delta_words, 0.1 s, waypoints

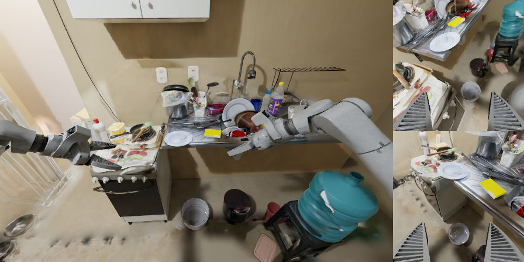R 185 438 525, -55 71 44, 63 0 78, 119. L -366 453 477, 52 70 49, 50 21 -84, 119. Base. Camera 567, -1 56 83, 100 1 0

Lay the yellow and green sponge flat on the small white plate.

R right 1 down 1 tipaway 0 L left 1 away 1 tipaway 0 B530497494
